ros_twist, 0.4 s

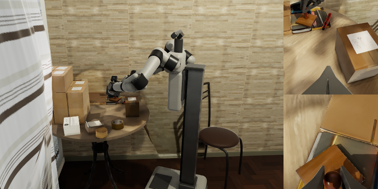R 658 -259 86, 52 46 -72, 67 -74 1, 20. L 484 60 226, 14 -87 -47, -99 -17 1, 0. Base. Camera -341 1728 883, 33 -88 -34, -94 -35 0

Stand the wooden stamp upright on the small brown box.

right_twist: {linear: {x: -0.007, y: 0.023, z: 0.116}, angular: {x: 0.03, y: 0.00, z: 0.29}}
right_gripper: {position: 0.000}
left_twist: {linear: {x: 0.000, y: 0.000, z: 0.000}, angular: {x: 0.00, y: 0.00, z: 0.00}}
left_gripper: {position: 0.000}
cmd_vel: {linear: {x: 0.000, y: 0.000}, angular: {z: 0.000}}
